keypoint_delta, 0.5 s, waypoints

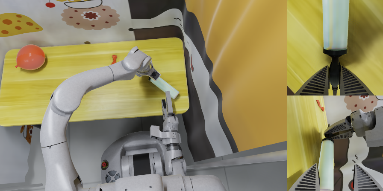R 92 1147 354, -8 14 99, 16 -97 15, 81. L -10 1188 519, 5 96 27, -63 24 -74, 24. Camera 1231, -1 95 31, 100 1 0

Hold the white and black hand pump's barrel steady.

R500499495501502501502493500 L498510502515494519485505483
